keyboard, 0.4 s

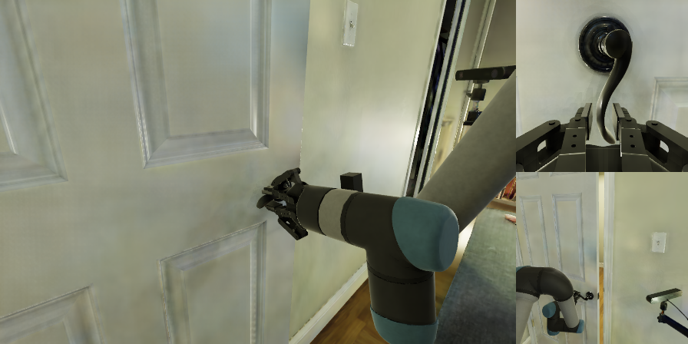R 29 215 474, -58 21 79, 15 98 -15, 22. Camera 357, 0 32 95, 100 -1 0

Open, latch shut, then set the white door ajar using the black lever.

> d9 r4 s13 z63
